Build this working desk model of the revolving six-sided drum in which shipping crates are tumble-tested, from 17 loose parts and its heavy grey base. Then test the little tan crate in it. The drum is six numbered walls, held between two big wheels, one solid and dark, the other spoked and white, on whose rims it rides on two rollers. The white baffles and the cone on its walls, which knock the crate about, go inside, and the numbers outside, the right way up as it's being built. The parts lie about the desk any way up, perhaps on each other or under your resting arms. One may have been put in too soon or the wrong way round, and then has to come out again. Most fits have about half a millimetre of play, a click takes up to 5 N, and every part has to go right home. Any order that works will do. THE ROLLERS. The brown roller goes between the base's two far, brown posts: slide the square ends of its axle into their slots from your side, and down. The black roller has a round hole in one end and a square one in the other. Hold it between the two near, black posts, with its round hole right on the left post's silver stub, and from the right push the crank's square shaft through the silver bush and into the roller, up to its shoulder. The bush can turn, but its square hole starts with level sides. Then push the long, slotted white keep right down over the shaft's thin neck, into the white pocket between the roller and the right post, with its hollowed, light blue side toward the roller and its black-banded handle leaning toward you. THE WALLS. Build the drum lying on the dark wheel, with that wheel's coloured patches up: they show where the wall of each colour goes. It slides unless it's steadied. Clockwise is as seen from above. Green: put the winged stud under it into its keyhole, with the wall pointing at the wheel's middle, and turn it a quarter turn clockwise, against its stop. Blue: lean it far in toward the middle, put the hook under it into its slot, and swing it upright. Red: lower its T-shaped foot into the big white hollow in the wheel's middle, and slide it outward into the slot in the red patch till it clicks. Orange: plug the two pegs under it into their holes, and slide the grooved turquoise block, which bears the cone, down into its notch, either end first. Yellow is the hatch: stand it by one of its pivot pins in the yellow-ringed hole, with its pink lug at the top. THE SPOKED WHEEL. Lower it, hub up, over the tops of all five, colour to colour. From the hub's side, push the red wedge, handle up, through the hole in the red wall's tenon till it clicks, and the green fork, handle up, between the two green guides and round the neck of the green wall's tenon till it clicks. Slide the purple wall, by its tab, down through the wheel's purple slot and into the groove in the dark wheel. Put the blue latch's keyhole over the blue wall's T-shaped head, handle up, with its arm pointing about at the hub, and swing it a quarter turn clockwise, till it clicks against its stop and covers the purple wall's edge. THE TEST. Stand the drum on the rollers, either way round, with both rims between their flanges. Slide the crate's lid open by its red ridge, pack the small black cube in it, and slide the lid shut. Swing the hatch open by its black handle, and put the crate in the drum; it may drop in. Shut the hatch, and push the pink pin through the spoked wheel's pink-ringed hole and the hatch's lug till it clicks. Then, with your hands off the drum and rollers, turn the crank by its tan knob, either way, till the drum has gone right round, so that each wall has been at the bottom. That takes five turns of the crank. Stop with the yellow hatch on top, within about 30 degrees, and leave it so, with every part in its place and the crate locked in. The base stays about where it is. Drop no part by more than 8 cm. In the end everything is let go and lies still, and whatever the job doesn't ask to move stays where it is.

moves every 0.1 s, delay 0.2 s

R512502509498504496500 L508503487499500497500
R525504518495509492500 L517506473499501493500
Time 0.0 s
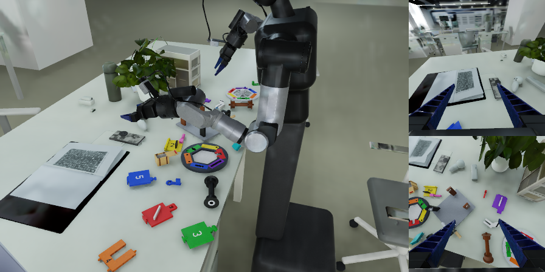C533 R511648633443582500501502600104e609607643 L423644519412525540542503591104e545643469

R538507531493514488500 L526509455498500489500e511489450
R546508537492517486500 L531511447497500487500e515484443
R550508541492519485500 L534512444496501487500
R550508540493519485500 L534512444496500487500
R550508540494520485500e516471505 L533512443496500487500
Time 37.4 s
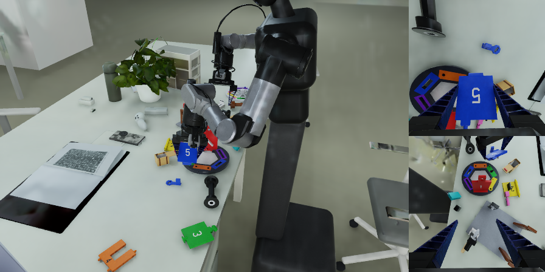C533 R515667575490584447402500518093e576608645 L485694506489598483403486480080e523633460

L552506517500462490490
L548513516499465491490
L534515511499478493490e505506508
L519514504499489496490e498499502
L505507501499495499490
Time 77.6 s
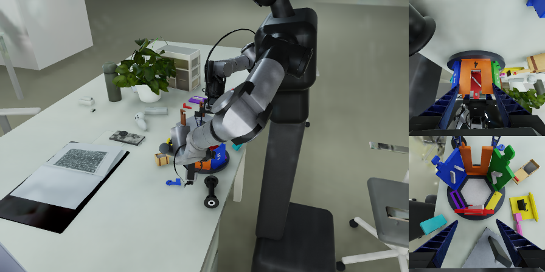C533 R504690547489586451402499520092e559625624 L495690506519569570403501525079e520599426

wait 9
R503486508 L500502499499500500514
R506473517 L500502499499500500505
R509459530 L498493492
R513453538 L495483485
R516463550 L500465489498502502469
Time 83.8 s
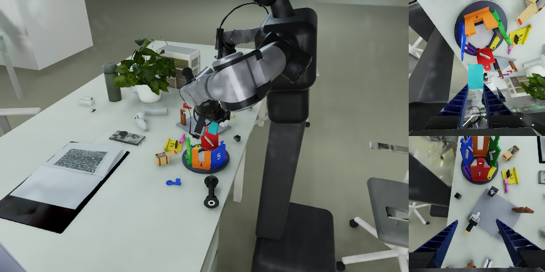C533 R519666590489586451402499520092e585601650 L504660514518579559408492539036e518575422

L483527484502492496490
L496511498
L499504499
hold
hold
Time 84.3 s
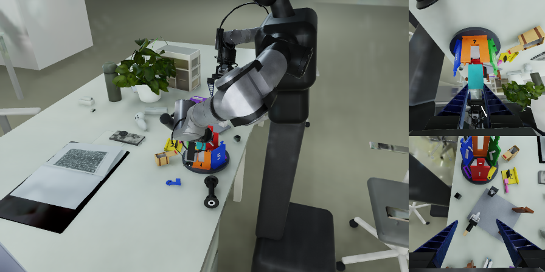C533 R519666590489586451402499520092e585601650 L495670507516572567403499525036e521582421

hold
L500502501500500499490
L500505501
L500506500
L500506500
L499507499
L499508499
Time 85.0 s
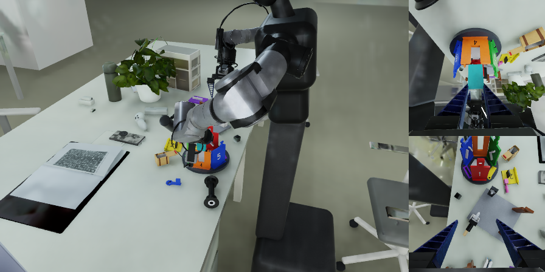C533 R519666590489586451402499520092e585601650 L495672507517572567403499525036e521584421

L500506499
L501502500
L500501499
hold
hold
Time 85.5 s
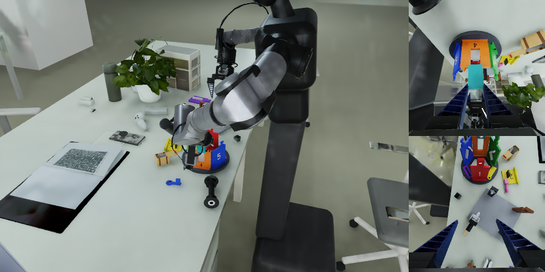C533 R519666590489586451402499520092e585601650 L495674507517572567403499525036e520586421

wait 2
L500507500
L500513500
L501514500
L500509499
L500507499
L499508500
L500508500
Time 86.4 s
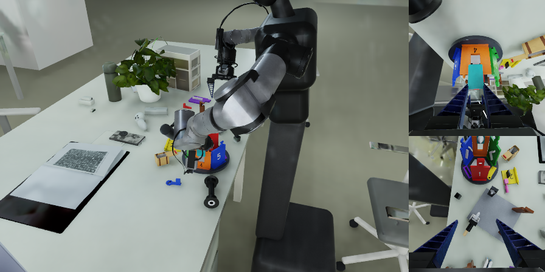C533 R519666590489586451402499520092e585601650 L495679507517572567403499525036e520590422

L500506500
L500506500
L500507500
L500505499
L500503499
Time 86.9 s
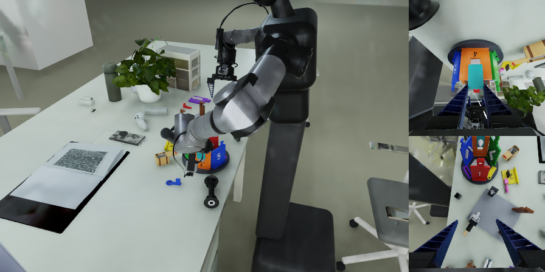C533 R519666590489586451402499520092e585601650 L495683507517572567403499525036e520592423

hold
hold
hold
hold
L500500500500500500514
L500500500500500500505
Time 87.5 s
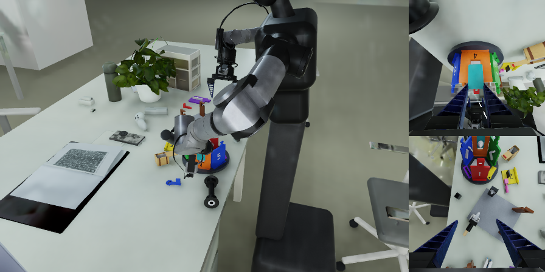C533 R519666590489586451402499520092e585601650 L495684507517572567403499525036e520593423

hold
hold
hold
hold
hold
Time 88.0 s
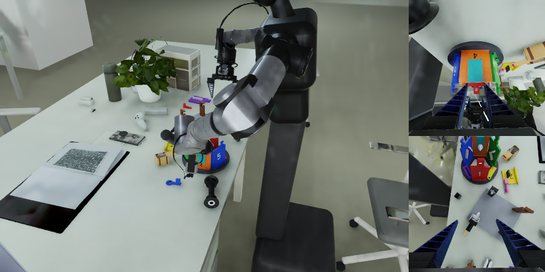C533 R519666590489586451402499520092e585601650 L495684507517572567403499525041e521592423

L499484496
L498469492
L497477495
L500493500
hold
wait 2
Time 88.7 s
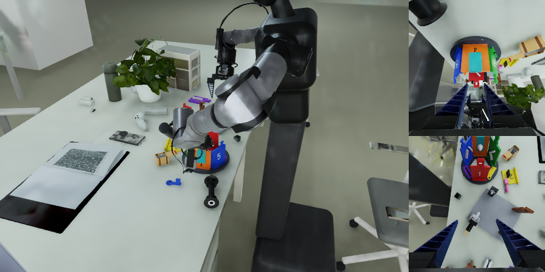C533 R519666590489586451402499520092e585601650 L495676505517572567403499525041e520586422

hold
L495488507498500500483
L490478514495499501483
L480472528491499503490
L476472537489498502500
L471486545488498504500
L470504546486498504500
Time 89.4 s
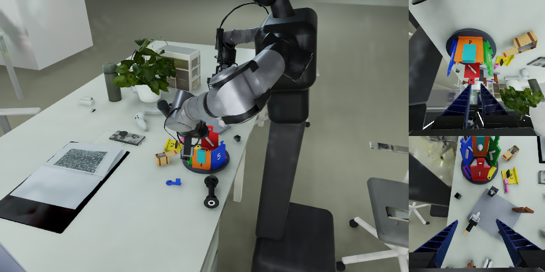C533 R519666590489586451402499520092e585601650 L488667514514580558402503520024e513584427

L472517546487498503500
L470523542487497504500
L474532536488497503500
L475537533489497503500
L478544527490497502500
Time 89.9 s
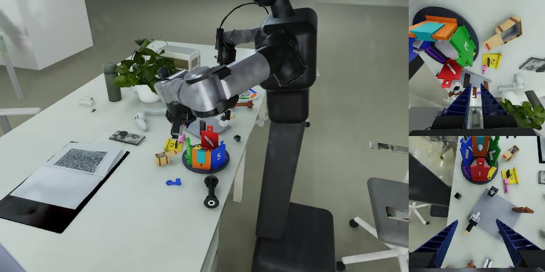C533 R519666590489586451402499520092e585601650 L474676536507592538401501515024e497592449

L479545525491497502500
L484533516493497501500
L489519509496498501500
L493508502
L497503500
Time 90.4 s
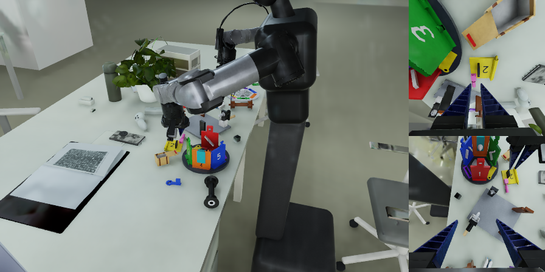C533 R519666590489586451402499520092e585601650 L466694547504596526401501510024e492602471

L497500499
hold
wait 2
L499510502
L500522503499501500500
L502526503
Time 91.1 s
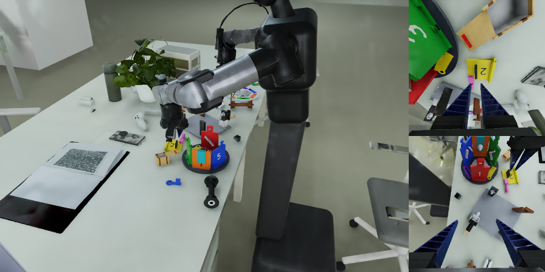C533 R519666590489586451402499520092e585601650 L465696548503597526401500510024e492603474

L501522502
L500513501
L500505499500500500476
L500501499500500500476
L501501499500500500488
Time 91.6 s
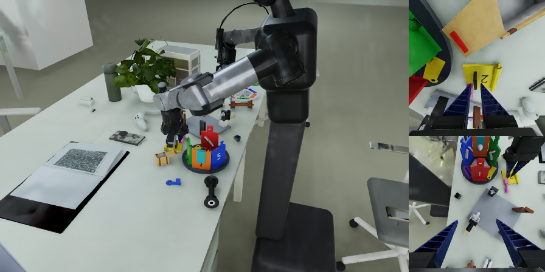C533 R519666590489586451402499520092e585601650 L466704549503597525401500511012e494607478

L501501499500500500494
L501501499500500500494
L501501499500500500494
L501486499
L500471500
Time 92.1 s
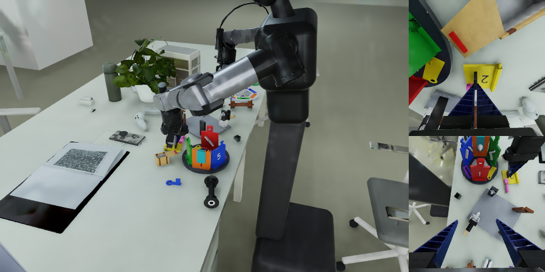C533 R519666590489586451402499520092e585601650 L466704549503597525401500511007e494607478

L498476503
L499489504
L500498501
hold
hold
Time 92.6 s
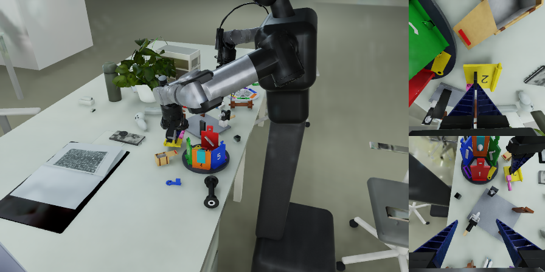C533 R519666590489586451402499520092e585600650 L466697549503597525401500511007e492604475

hold
R497487499499501501460 L507486505504501499494
R494475498497502501460 L515473510508503498493
R488460499495502502460 L526459517513505497494
R486452498493503503472 L534451520517507496494
R480450499492505504484 L538449522520507496494
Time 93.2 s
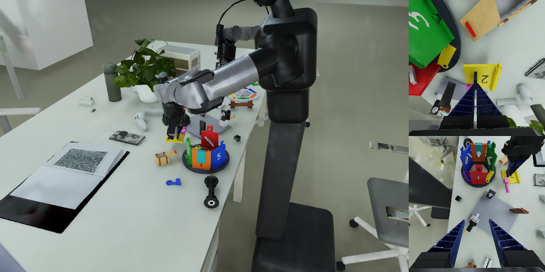C533 R517657588488584447402500522048e584598651 L471688552507594534401502515007e493602469

R478453498490506504495 L539452523520507497494
R480474499491505504500 L542453523521507497494
R484494499493504503500 L542453523521507497494
R493502498496502500500e500514496 L530467516515505498494
R498501500e499509497 L518480510509503499494
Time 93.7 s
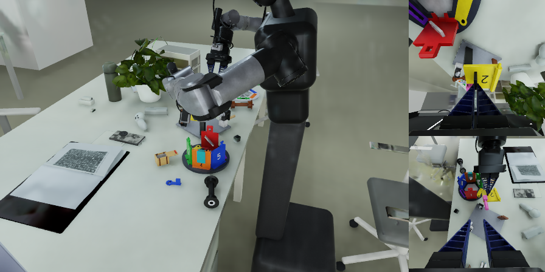C533 R508641587479574436405498530032e583595652 L491663564518575564404500527007e495600456

L507491504504501499494
L502497502
hold
hold
hold
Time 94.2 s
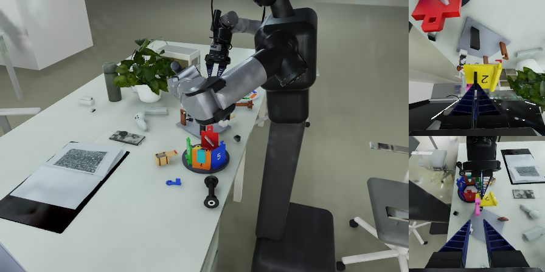C533 R508641587479573435405499530032e581597651 L496658566521569569405499530007e497601453

hold
R499500498506500499500
R498501496512501497500
R498501491519499495500
R498502490523499494500
R497501487524498494500
R498503487525498493500
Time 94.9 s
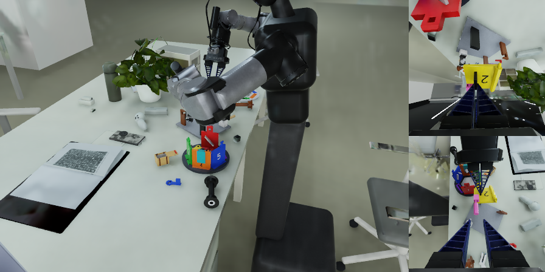C533 R506642586483588456406498533032e570594649 L496658566521569569405499530007e497601453

R497512489516498496500
R496520491508498498500e480494490
R500518496503500498500e493491498
R500509498
R500503501501501500468
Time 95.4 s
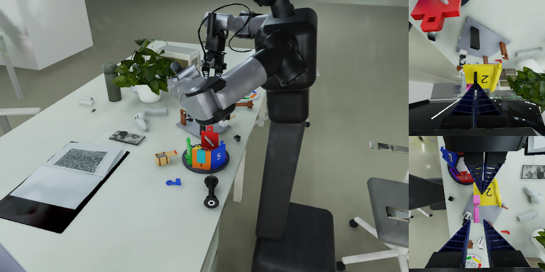C533 R505648580490597478405497530032e550591642 L496658566521569569405499530007e497601453

R500501500500500500468
R500500500500500500482
R500501500500500500487
R500501500500500500487
R501500500500500500487
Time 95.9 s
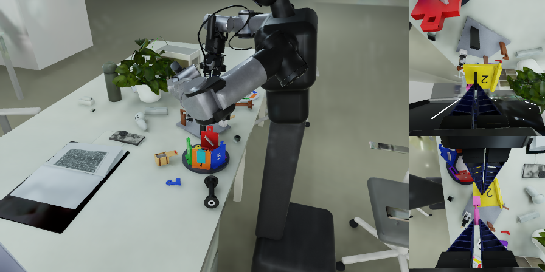C533 R505649581490597479405496531013e550589642 L496658566521569569405499530007e497601453

R501500500
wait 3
R501500501
R501499502
R501499504
R501499503e503490504
R501498504e503488505
R502497507
R502498506
R501499505 L499502498
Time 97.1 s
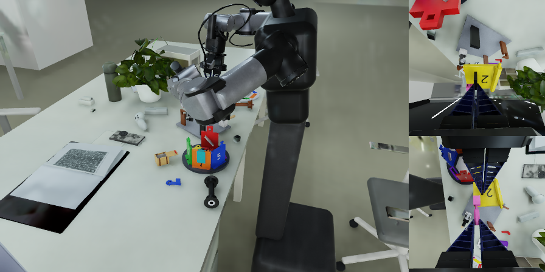C533 R505648582490597478405497531013e551587643 L496657567521569570405499530007e497601453

R500500504 L499502497
R500500504 L499502497
R500500504 L499502497
R500500504 L499502497
R500500504 L499502497
R500500504 L498502498
R500500504 L498502498
R500500504 L498502497
R500500504 L499503497
R500500504 L499503498
R500500504 L498502498
R502497509 L498502498
R503494514 L499502498
R503495513 L498504496
R502494512 L499503497
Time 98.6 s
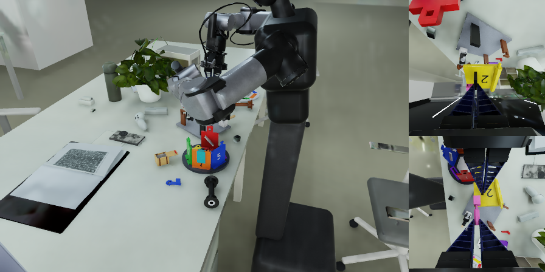C533 R506647584490597478405497530013e552585645 L496657567521569570405498530007e497601453

R503492510
R501494508
R500498503
R500499500e501494501
Re501494501
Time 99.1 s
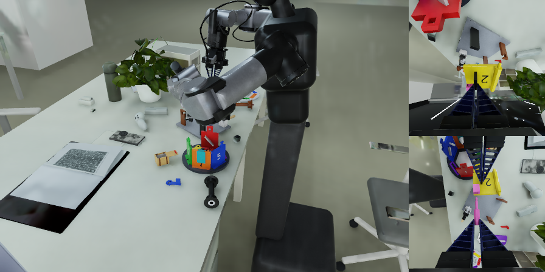C533 R507645588490597479405497531013e556583647 L496658566521569569405499530007e497601453

hold
hold
hold
R498506510500508501490
R497512520501517502490
R497521534502526503490
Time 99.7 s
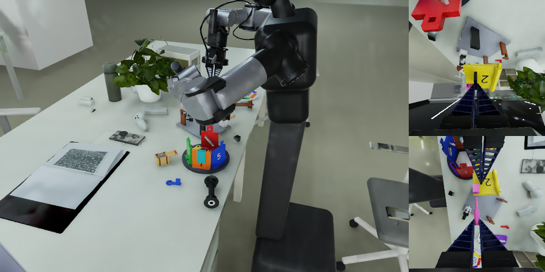C533 R507645589488597479406496535013e558582648 L496658566521569569405499530007e497601453

R497526540501531503490
R499529543500533504490
R498529543499533505490
R499531542498532505490
R498532544497533506490
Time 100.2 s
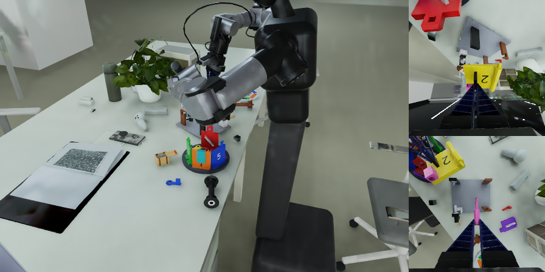C533 R504657609472595491440489579013e571583652 L496658566521569569405499530007e497601453

R498537544496533507490
R498540544496532508490e526520499
R499548540495528508490e523529496
R499555534494525508490
R500560531495522506490
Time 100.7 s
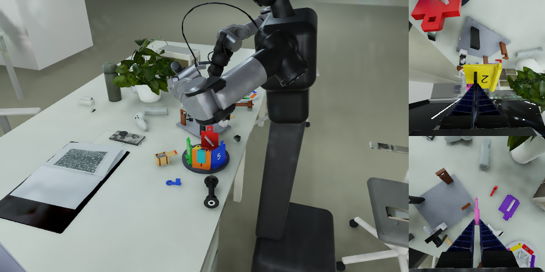C533 R501676630456590505494492599013e583591652 L496658566521569569405499530007e497601453

R500561528495520506490
R502545520496513504490
R504529513498508502490
R499511507500503501490
R501504502
